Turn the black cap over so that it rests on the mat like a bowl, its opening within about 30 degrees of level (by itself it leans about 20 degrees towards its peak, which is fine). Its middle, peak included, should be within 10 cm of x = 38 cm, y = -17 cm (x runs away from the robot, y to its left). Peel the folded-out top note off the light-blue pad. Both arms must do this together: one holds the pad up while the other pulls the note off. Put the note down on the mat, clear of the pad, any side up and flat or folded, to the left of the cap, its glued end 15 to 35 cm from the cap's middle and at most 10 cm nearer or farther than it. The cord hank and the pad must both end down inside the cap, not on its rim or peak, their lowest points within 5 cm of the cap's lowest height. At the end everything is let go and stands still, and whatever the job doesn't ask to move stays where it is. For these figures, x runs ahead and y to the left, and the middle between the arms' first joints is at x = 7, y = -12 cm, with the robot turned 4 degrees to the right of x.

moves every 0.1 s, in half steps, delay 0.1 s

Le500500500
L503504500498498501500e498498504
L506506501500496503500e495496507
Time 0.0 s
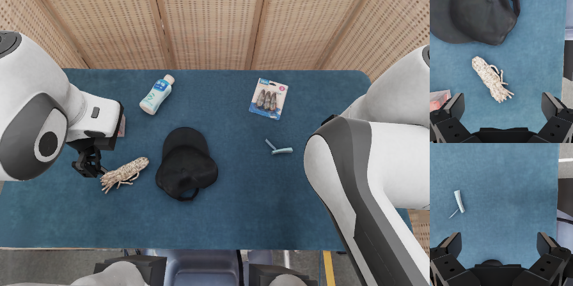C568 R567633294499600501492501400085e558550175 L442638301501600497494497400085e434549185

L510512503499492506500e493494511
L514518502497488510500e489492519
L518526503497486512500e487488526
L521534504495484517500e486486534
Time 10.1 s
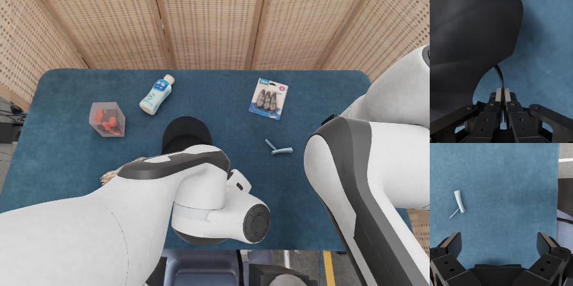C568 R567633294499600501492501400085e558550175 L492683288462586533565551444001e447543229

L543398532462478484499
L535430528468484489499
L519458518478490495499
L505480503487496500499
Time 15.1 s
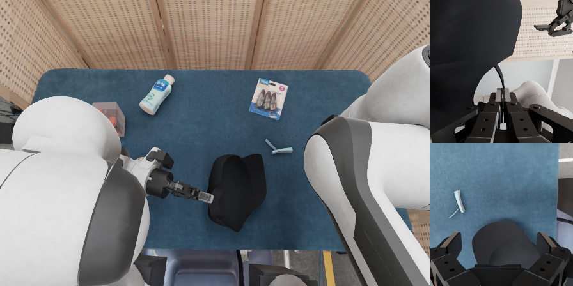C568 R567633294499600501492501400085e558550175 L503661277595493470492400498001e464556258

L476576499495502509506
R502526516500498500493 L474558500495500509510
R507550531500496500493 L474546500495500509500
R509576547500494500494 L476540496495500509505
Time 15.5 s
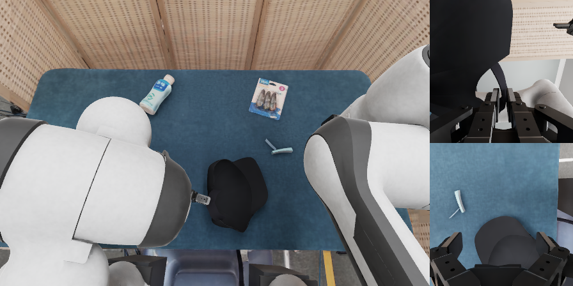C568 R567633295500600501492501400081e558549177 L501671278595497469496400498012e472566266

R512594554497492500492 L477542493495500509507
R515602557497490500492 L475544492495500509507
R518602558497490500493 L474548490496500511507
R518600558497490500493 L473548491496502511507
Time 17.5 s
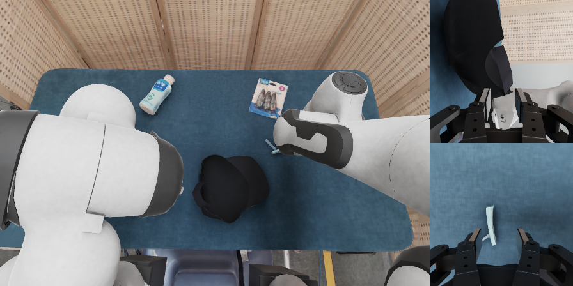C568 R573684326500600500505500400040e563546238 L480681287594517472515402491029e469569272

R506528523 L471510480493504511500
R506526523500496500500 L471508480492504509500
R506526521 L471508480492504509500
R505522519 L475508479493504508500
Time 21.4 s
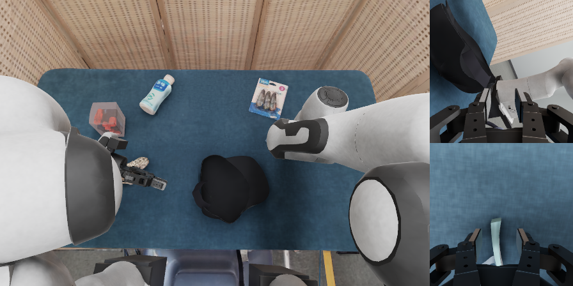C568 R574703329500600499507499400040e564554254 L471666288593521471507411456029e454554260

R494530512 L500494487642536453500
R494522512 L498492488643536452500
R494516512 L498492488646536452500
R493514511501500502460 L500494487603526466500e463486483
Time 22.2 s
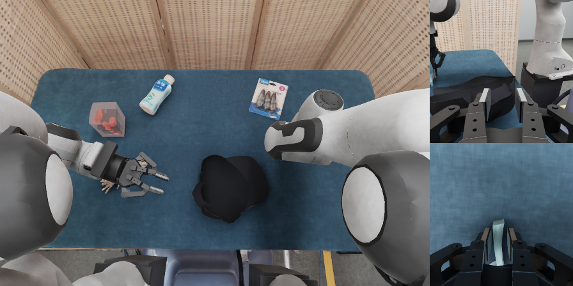C568 R573707330500600500507500400016e564556258 L471666288594521471471497404029e445551257

R501502502500500500488 L500500487504504499500
R501502502500500500489 L498500488
R501502502500500500489 L499498493
L499498496
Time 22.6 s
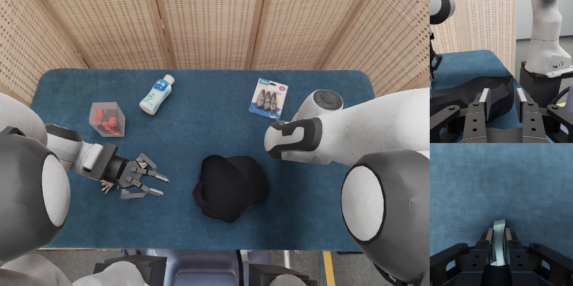C568 R573707330500600500507500400011e564556258 L471666287593521470470500405029e444550256

hold
hold
hold
R500472500 L501490514507498505500
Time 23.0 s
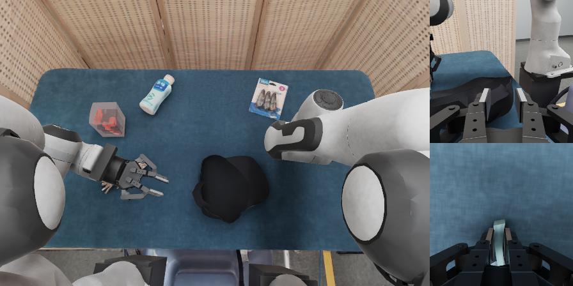C568 R573707330500600500507500400011e564556258 L471666286593521470469500405029e443550255

R498442501 L503480526512498511500
R499442498 L504476525510498510500
R487420490500496503490 L508466527510496510500
R475402479501492504490 L510462525510494510500
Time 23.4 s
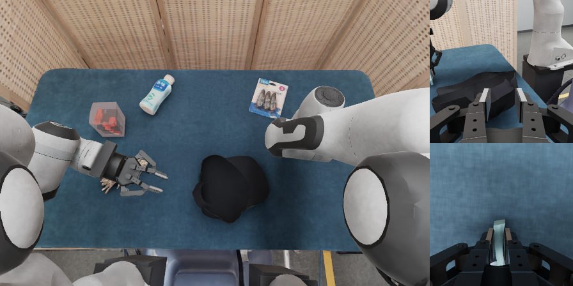C568 R573704332500600501507501400011e564555256 L470665289592527471469504405029e440547250

R472400474501490507490 L510466523510494510500
R463394466503488510490 L513462523509494508504
R456392458504486512490 L513460523509494508500
R451392452504482512490 L513462523507494509500
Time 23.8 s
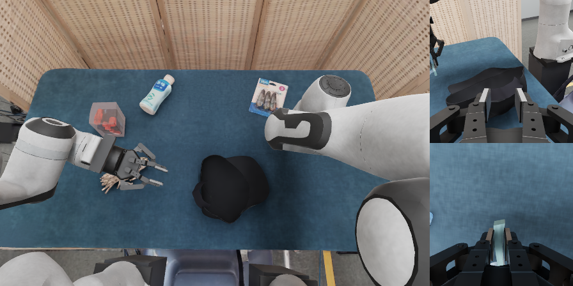C568 R569693334497600504511504401011e563551249 L470662293591534475470510405031e430544240

R464416452502486509490 L512470516505496506500
R457418450503486508490 L515470516505496506500
R452420449505484509490 L515472519506496508500
R446418448504484512490 L513474520507496512500
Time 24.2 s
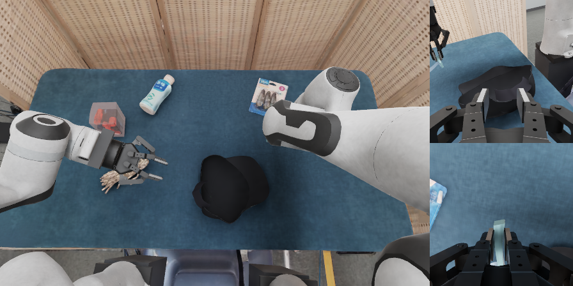C568 R563682333492599507518509402011e562546239 L471658297590539479472514405033e421543230

R432418447504482512490 L513470523507496512500
R422420444506480513490 L512468524510494513500
R421428443507480512490 L509468524509494511500
R414440441507480512490 L507470522509494511500
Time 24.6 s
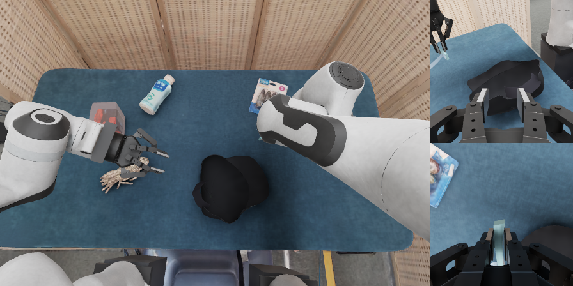C568 R554673331486598510526514404011e560544230 L472655301587546483472519406033e416544223

R411450440507480512490 L508470519509494511500
R410456439506480513490 L508472519507494512500
R407462441506480513490 L509472518507494512505
R407466441507480512490 L509474518507494512505
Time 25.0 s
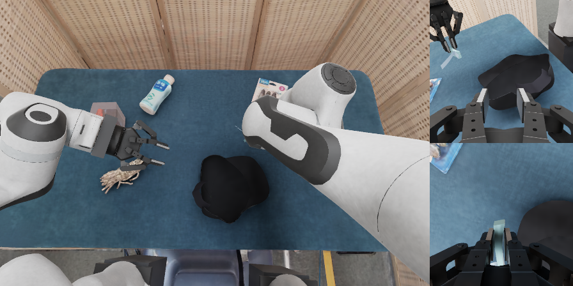C568 R540667328479597513533520408011e558542223 L473651305584552489472525407034e412545217

R405468442507480512490 L509474521507494512500
R433474448505486509490 L507484512503496508500
R436474451506486508490 L507484512503496508500
R434474453507486509490 L506484513503496510500
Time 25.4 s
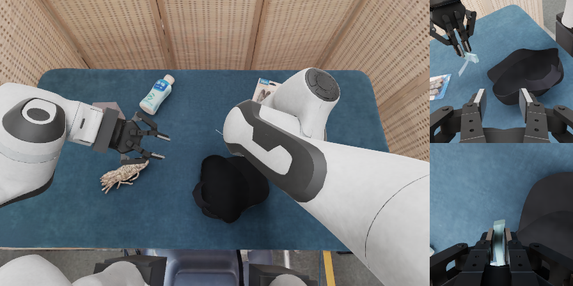C568 R527664324472595514540524412011e557542218 L473647309582557494472530409038e411546213

R427474453509484511490 L505482516504496512500
R441476458509486508490 L507484512502496509500
R448478460508488507490 L507486512502496509500
R457480462507490505490 L506488511501496507500
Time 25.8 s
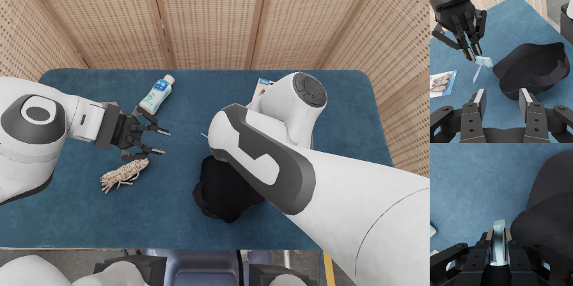C568 R516662322467593514545529415011e556542216 L474644311579561498472533410038e410546210

R463482463507490505490 L506490511501496507500
R467482465507492505490 L506492508499496506500
R474484467507494505490 L505494506497496505500
R479484468505494503490 L505496503497496505500
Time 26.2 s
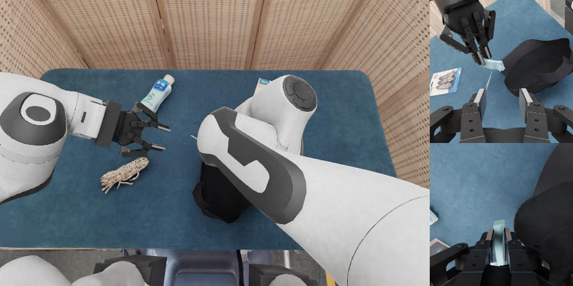C568 R510660320464592515547532418011e556542215 L474642313578563501472536411038e410546208

R483486470505494503490 L505496503495496504500
R485486468505496503490 L505496503495498504500
R486486470505496503490 L505498503495498504500
R486486470502496503490 L505498503495498504500
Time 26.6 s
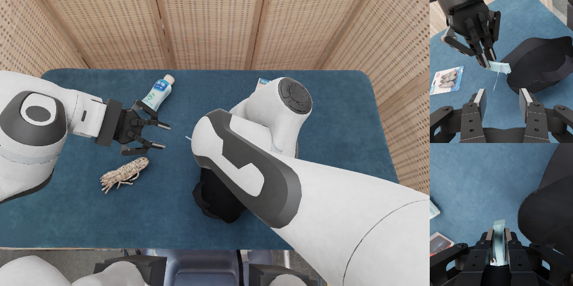C568 R506659319463591515549534419011e556542215 L474642314577564502472537411038e410547208

R492488471 L505498503495496504500
R496488473 L504498502494498502500
R500488474 L504500499494498502500
R501488476 L504502499494498502500
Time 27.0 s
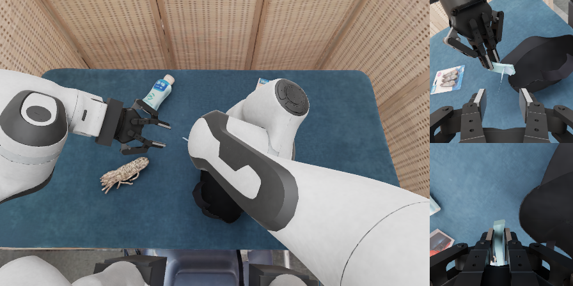C568 R505659319462591515549534420011e556542215 L474641314576565503472537412038e410547207

R503488475 L504502499494498502500
R503488475 L504502499494498502500
R503490475
R504492479
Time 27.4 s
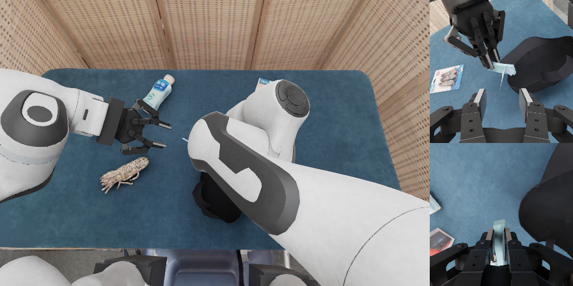C568 R504659318462591516549534420011e556541213 L475641314576565503472536411038e410547207

R504494486
R503498495
hold
R501502504
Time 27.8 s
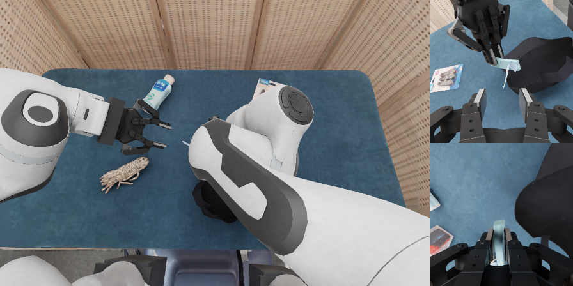C568 R505657315462591517549535421011e557541210 L475641314576565502473535410038e410547207

R498504504
R497504502
R495504504
R495504504
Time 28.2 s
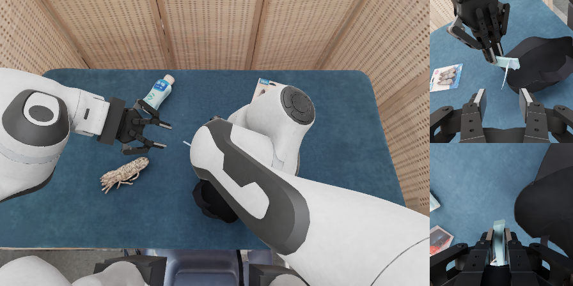C568 R505657315461591516549535420011e557541210 L475641314575566502473535410038e410546208

R497502505
R497502505
R498502507
R498500507
R499500506
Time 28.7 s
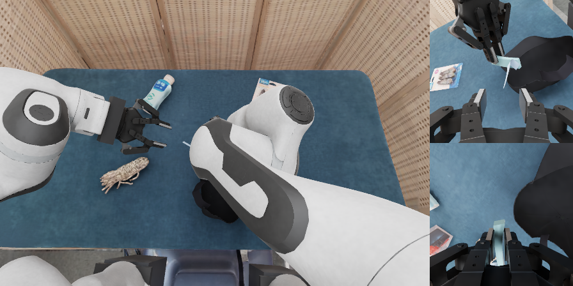C568 R505658315461591516549535420011e557541210 L475641314575566502473534410038e410546208

hold
hold
hold
hold
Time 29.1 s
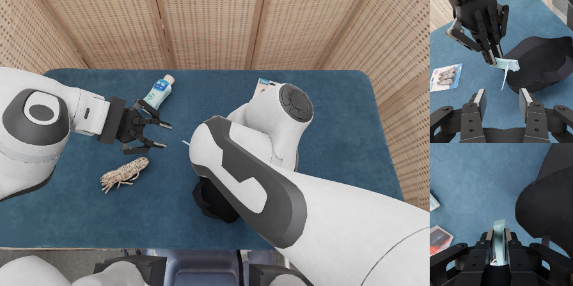C568 R505658316461591516549535420011e557541211 L475641314575566502472534410038e410546208

hold
L507506499512510498500
L514514499522520498500
L522522498530528499500
L527528499534532498500
L528532500534530498500
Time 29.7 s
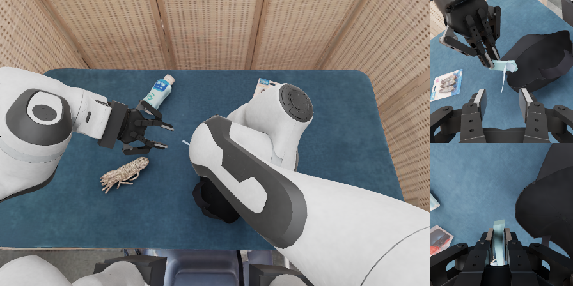C568 R505658316461591516549535420011e557541211 L476642313575566500463542417038e410546209

L529534505533528497500
L536538507525518496500
L543542506517508496500
L543544506510502497500
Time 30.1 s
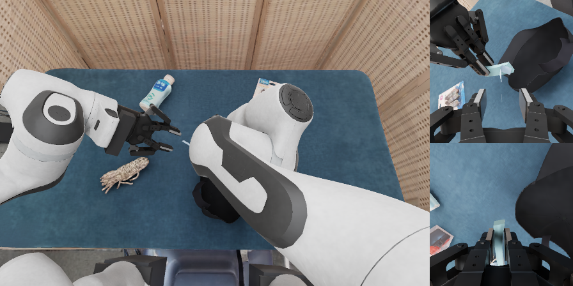C568 R505658316461591516549535420011e557541211 L480646313575566498452553430038e411546213

L542546505506498498500
L534542504
L527536504503496498500
L519530505503494498500
